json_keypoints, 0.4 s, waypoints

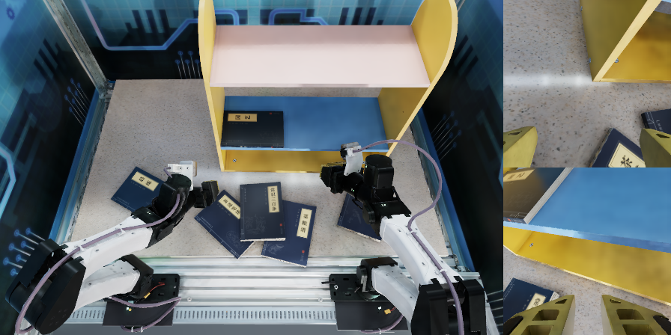R 295 -204 146, 74 50 -46, 39 -87 -31, 16. L 276 155 87, 76 -30 -57, -16 -95 28, 70. Camera -167 -3 945, 50 1 -86, 0 -100 -1
{"right": {"points": [207.1, -263.0, 201.0, 288.4, -188.0, 151.2, 302.4, -219.1, 140.1]}, "left": {"points": [184.3, 191.1, 155.2, 268.9, 112.5, 99.5, 283.3, 197.6, 74.0]}}

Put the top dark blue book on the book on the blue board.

{"right": {"points": [192.3, -248.5, 205.8, 258.0, -168.8, 143.8, 265.6, -184.8, 134.5]}, "left": {"points": [155.2, 162.8, 164.3, 236.2, 88.4, 102.0, 246.1, 163.2, 76.5]}}
